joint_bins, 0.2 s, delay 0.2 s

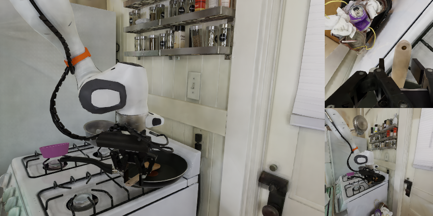R joints 13 -3 -30 -153 2 153 -56, 412 -118 115, 6 4 -100, -59 81 0, 43. Camera 77 -629 456, 64 75 -19, 76 -65 4

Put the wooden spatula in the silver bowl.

128 128 128 128 129 128 127 0
